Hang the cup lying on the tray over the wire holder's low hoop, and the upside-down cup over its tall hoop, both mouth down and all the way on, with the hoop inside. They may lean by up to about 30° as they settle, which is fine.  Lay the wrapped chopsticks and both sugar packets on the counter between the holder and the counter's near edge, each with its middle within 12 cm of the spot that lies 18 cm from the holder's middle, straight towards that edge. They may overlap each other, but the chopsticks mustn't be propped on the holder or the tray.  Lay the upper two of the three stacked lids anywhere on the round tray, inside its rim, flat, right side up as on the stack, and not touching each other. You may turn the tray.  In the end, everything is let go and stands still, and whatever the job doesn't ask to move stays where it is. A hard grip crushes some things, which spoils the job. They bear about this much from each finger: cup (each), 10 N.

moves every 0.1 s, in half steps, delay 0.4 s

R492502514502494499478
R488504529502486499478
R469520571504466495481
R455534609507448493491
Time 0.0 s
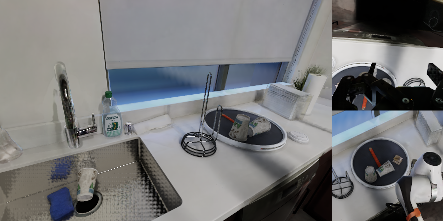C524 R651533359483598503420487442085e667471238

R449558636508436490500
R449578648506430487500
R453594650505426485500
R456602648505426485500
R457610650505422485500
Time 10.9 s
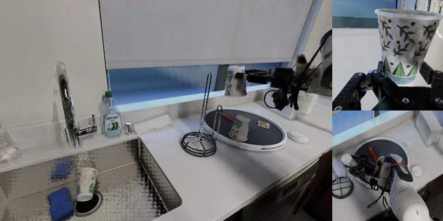C524 R570530411411500545455501411064e648461287

R478504526508504502500
R487498527508506502500
R493492530508506502500
R496490531511506503500
R498490530510504501500
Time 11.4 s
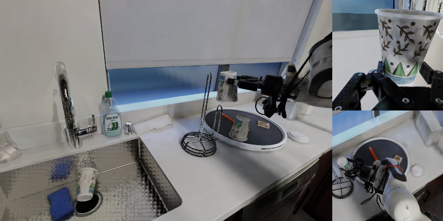C524 R563535410410498544456499410064e644461291

R496490528510504501500
R496490528508504502500
R498492527508504502500
R497496521
R500498514
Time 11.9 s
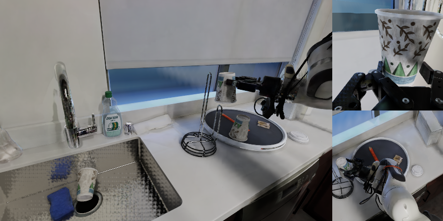C524 R563536411411497545455500411064e643461292

R500500507
hold
R504498500
R505498497
R503498498
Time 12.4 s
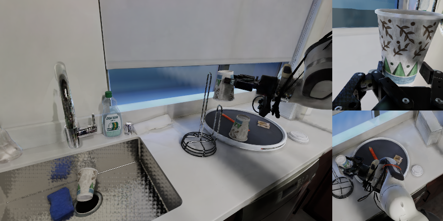C524 R562535414411495546454503411064e641462294

R501498494
R500498496
R500498496
R501498494
R502498496
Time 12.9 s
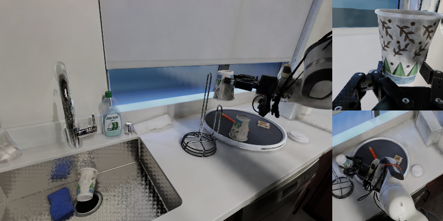C524 R562535415412495546453503412064e641462294

R502498496
R502508496
R501518494
R503548493
R503576493
R503602498
R503620501
R501624502
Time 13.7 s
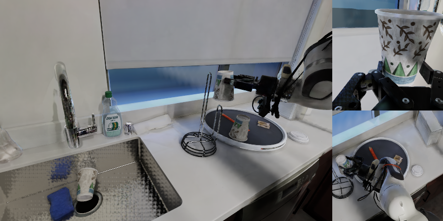C524 R562536414411495546454503411064e639463296

R502624499
R500604500
R500586500
R499560503
R499540506
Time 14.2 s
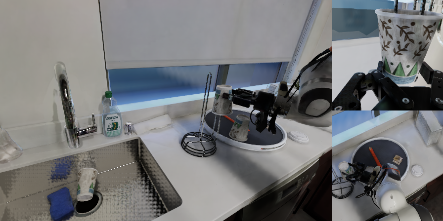C524 R563554412412495546454502411064e633466303

R497522507
R496512509
R496506509502500499513
R496504509502500499513
R496504509502500499511
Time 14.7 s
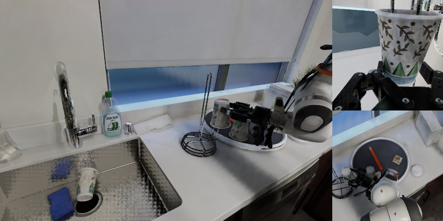C524 R564565411412495546454502411064e627470310

R495506508
R497506507
R496508505
R498506504
hold
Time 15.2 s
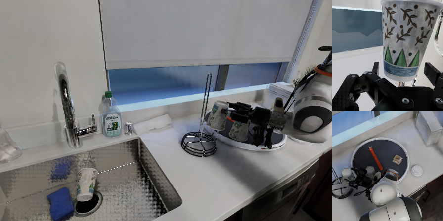C524 R564565411412495546453502412077e626470311

hold
hold
hold
hold
hold
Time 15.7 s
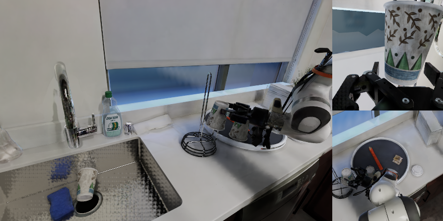C524 R563566412411495546454503411077e626471311

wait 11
R512496493
R522496486
R547494473497500499500
R570492458
R583488452486500492488
R589482453476502484488
R584482468454510472491
R576478483435518465500
R568484500425526460500
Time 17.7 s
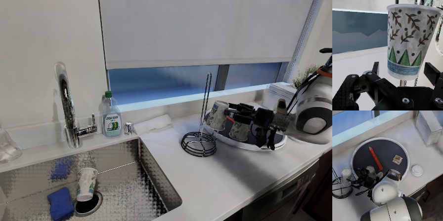C524 R570567410412496548452502412074e630469308

R559490510421530457500
R545504523427534459500
R537518536431536458500
R529530543439538460500
R524536546445538461500
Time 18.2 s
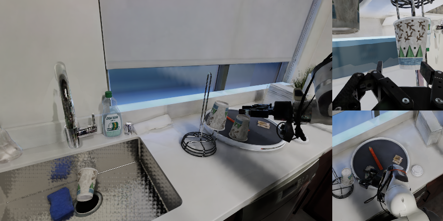C524 R585567409421534552441483421065e641462295

R522538550454538465500
R522538550460538466500
R520538551463538467500
R519536549465540467500
R518534550469542465500
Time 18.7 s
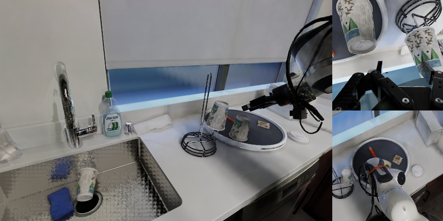C524 R591569413444569545422473444065e642461291

R521534553470544464500
R525536555470548460500
R528538556466552458500
R524532553473546460500
R521526553480538465500
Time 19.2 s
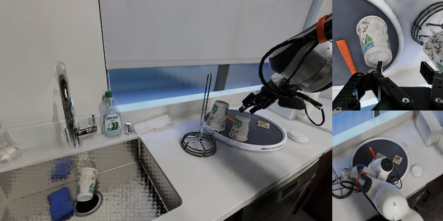C524 R595576419471589536407482470065e635464298

R513516544490526476500
R510510534497516483500
R509502525500510488500
R509498518501508490500
R507496515499506491500
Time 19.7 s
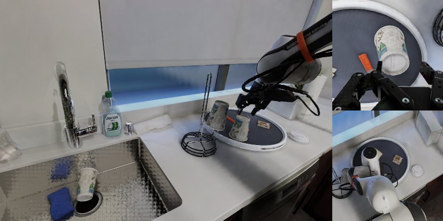C524 R598581423493597525401495491065e628467304

R505494511500504493500
R500496512500504493500
R500500507
R500502504
hold
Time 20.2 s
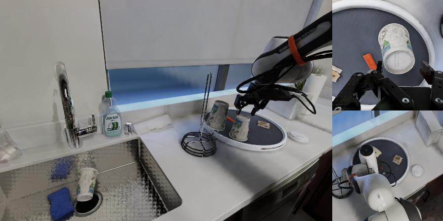C524 R599581425497597524400498495065e625468306

hold
hold
hold
hold
hold
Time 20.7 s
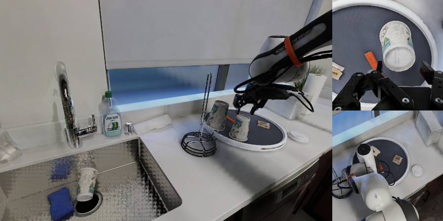C524 R599581427500597525400501496065e623469307

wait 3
R499508498
R498520501
R498544501
R498568501
R498574504
R496574505
R497558507503498505500
R497542507504496507500
R497530507504496507500
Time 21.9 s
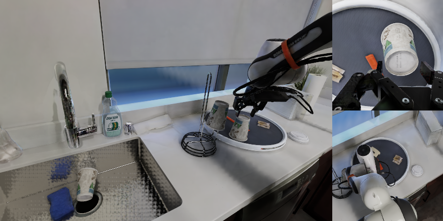C524 R599586426501597523400502497065e622471308

R497524507503496508500
R498524504503496508500
R498526504503498505500
R498530504503498505500
R498534504503498505500
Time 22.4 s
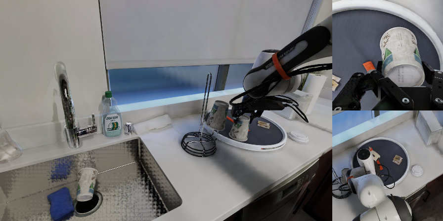C524 R599593426502597523400502497065e619473311

R498530504503498505500
R499526503503498505500
R501526502
R501526502
R503512501
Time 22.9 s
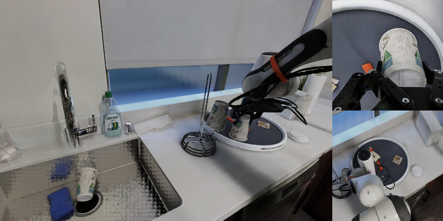C524 R599595427501597524400502497065e618474312

R503498501
R503486498
R503472498
R503450498
R503430498
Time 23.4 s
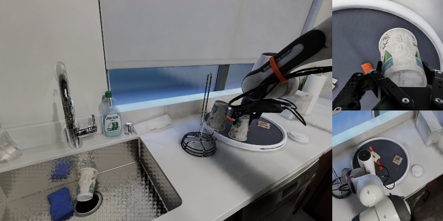C524 R599595427500597524400501497065e619474312

R504418495
R502414492
R501430490
R500448488
R501468490
R502482492
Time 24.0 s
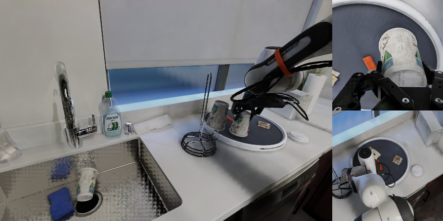C524 R599587428499597525400500496065e621472310

R500488493
R500490493
R501490494
R501490494
R501490497
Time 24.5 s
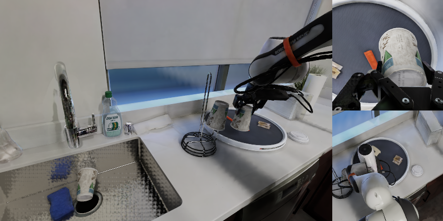C524 R599582428498597525400499495065e624469307

R501492497
R501496497
hold
hold
hold
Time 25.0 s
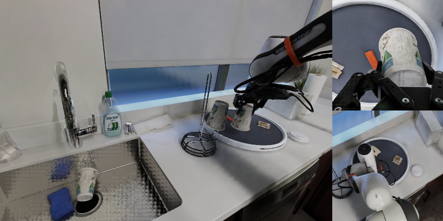C524 R599581427499597525400500496065e624469307

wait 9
R499484503500498500500
R498470501500496500500
R494428502500492500500
R490388499498488501500
R483344496498484501500
R477314493498480501500
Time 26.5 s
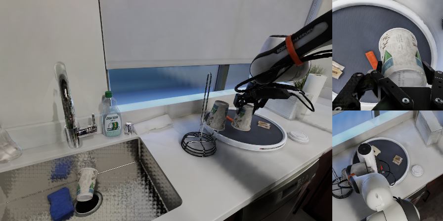C524 R599580427499597525400500496065e626468305

R466302488498478501500
R456302483497476499500
R438312480497474499500
R422320478499472498500
R408338478500472496500
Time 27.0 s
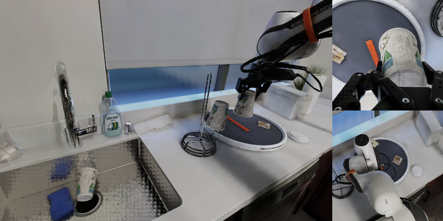C524 R596555426497597524401500488065e632465300

R398352477500474496500
R380370474500474496500
R364382472500472496500
R353412472500474496500
R344438473500474496500
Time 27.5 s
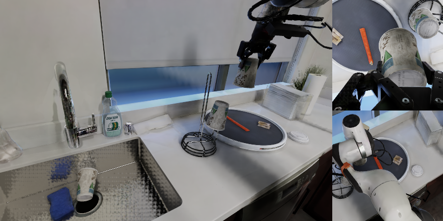C524 R583521420493597523403499475065e635463295

R355474480498480497500
R369498483497484499500
R398516491496490500500
R418524493496494500500
R439522496495496503500
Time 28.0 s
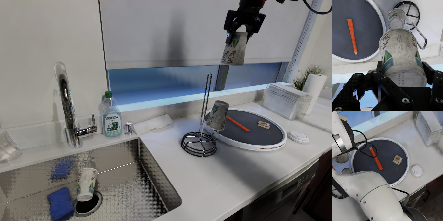C524 R561503412492597524407502462065e629464296

R450516496495498503500
R461510498496498505500
R468506499496498505500
R471504499496498505500
R471504499496498505500
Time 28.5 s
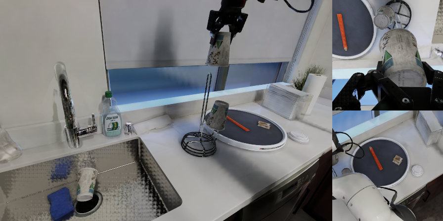C524 R550506410493597523409504459065e622467299

R471506499496498505500
R471506499496498505500
R474506500496498505500
R482504502
R492502503
hold
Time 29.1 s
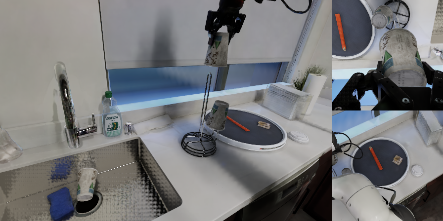C524 R548506410492597523409502459065e621467299

R506498501
R506498501
R504498500
hold
hold
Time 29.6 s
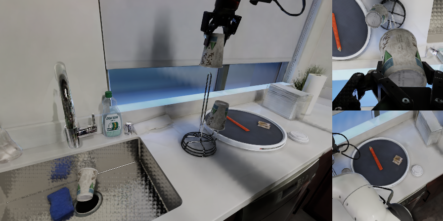C524 R545507410491597522409500459065e620468300

hold
hold
R501512497
R500522496
R500550496
R500578496
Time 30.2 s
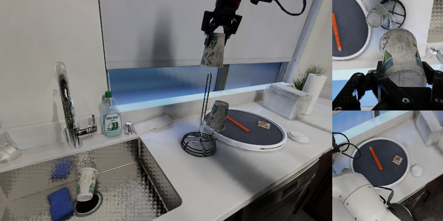C524 R546507410491597522409500459065e620468301

R501600497
R502612496
R506608491
R507598489
R509578485
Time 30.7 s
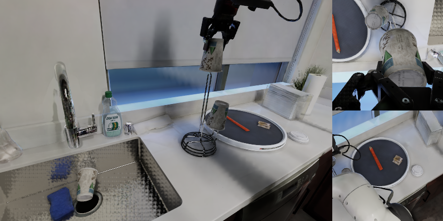C524 R545515411491598520409500458065e620468300

R509562485
R509540485
R508526486
R507512489
R507504489
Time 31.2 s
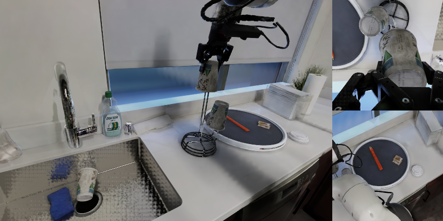C524 R545534411491598519409500458065e620468300

R505500490504500500513
R506500491504500500513
R506500491504500500511
R507500493
R507500493
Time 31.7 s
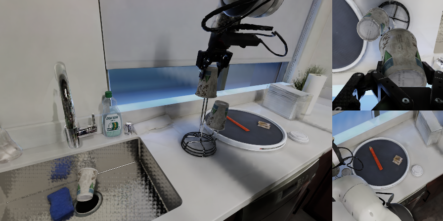C524 R545536411491598519409500458068e620468300

R506500494
R501500494
hold
hold
hold
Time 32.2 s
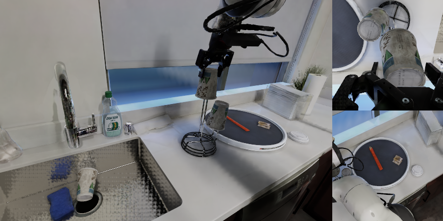C524 R546536410491597521410501457078e621467299

R500500504
R500500504
R500500504
R500500504
R500500504
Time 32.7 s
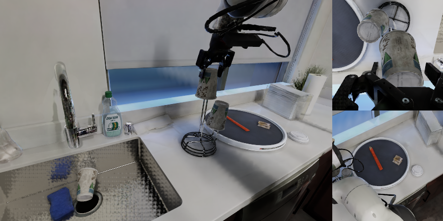C524 R546536409491597521409501458078e622466298

R500500504
R500500504
R500500504
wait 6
R498488504
R497476502
R498450501
R502430499
R515410505497500499474
R526398512496500498474
R559416538493500497477
R589438562491500496487
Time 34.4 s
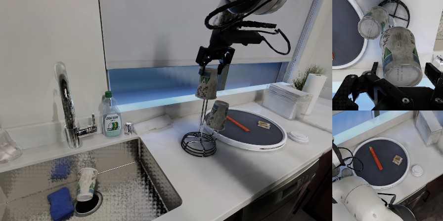C524 R545531410490597522409501458078e622466298

R611484586488498496500
R618522598486498497500
R619562602486496500500
R616586602486496500500
R610604596486496500500
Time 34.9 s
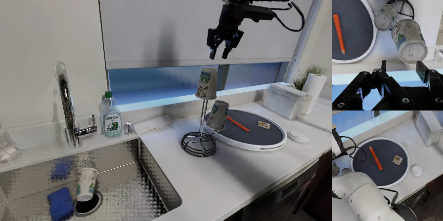C524 R557516417493597522408502461052e623468301

R605612595487496501500
R593616591489496502500
R584620589489496502500
R578630583490498504500
R574640581490498504500
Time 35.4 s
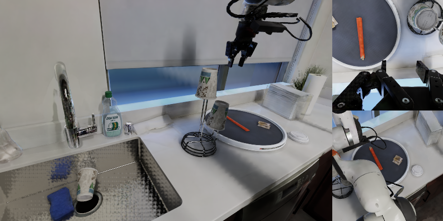C524 R582531435497599514408503462052e622473312

R567646576490498504500
R558650570490496504500
R547658563492496505500
R538668556492498505500
R527672547492498505500
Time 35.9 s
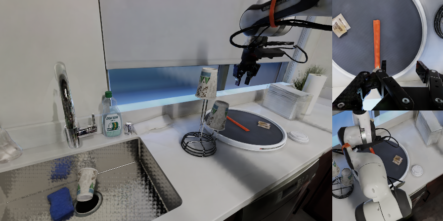C524 R601556449500600508407503463052e620483326

R518672540493498507500
R505646530495498508500
R498618523495498508500
R492576517496498509500
R488544515499498510500
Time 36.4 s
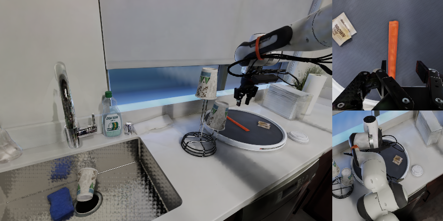C524 R611588457504600502407504464052e619497338

R489518512500498512500
R489504509501498513500
R490498506501500513500
R490498506499500513500
R490500504499498513500
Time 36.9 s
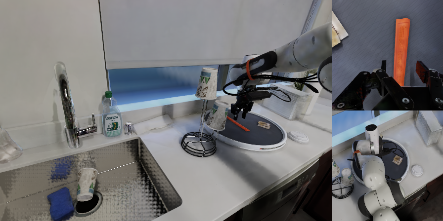C524 R612604459506600500407505463052e619507343

R490500504499498513500
R494502502499498510500
R497500499499500506500
hold
R496500498
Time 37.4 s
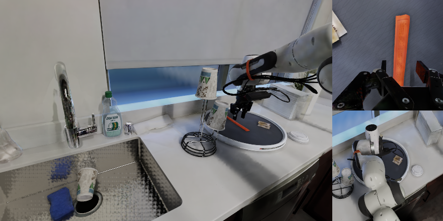C524 R611604460503600500407503463052e619507344

R496500498
hold
hold
hold
hold
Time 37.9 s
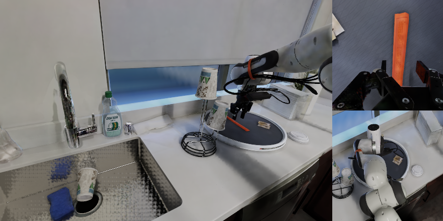C524 R610604460500600500407500463052e620507344

hold
R506516494
R510534489
R510542489
R507546493
R503540498
R501534502
R501526502
R499520503
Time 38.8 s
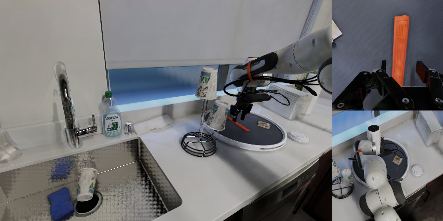C524 R611608459501600499407500463052e620508345

R499514503
R499510503
R499506503504502502484
R499504503504502502484
R500504500501500502470
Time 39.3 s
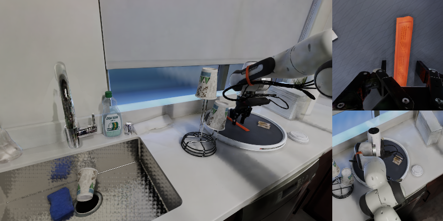C524 R611612459501600498407500463052e620510345

R505506497500500500480
R506506494500500500470
R507508493500500500477
R507508493500500500481
R507508493499500498481
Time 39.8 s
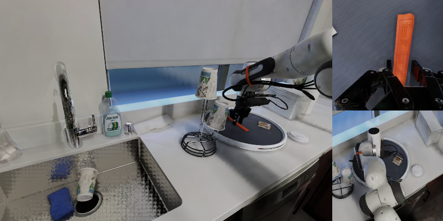C524 R611612460500600500407500464030e620510345

R507508493497500499481
R507508493
R507508493
R507508493
R507508493
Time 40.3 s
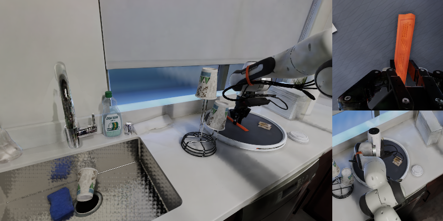C524 R611612460499600501407500464026e620510345

R507508493
R507508493
R507500493
R507494493
R507474493
R507456493
R505438492
R502422492
R501430490
R502446492
R504462491
R506474491
R506478491
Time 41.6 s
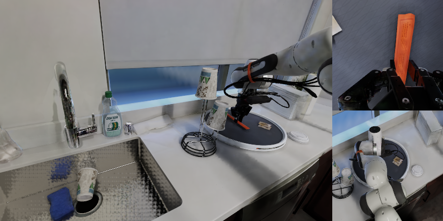C524 R611607460498600501407498464026e620508345

R506478491
R506478494
R503482498
R502488499
R500496500
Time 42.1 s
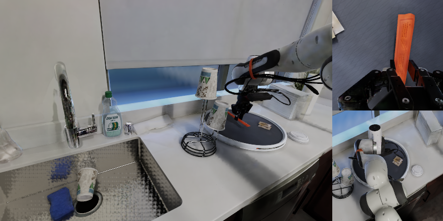C524 R611604459498600500407498464026e621506344

hold
R498504501
R497504502
R499504503
R499506503
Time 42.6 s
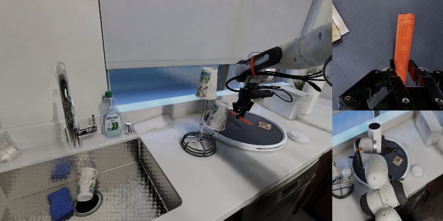C524 R612601459499600499407499463025e621505343

R501506502
R501506502
R501506502
R499504503
R499502503
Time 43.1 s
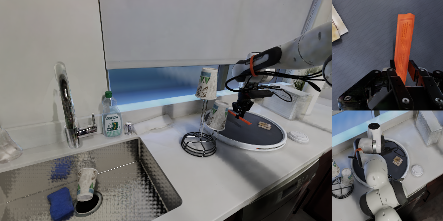C524 R611601459500600499407499464025e621505343

R500500504
R500498504
R500498504
R499498506
R498498504
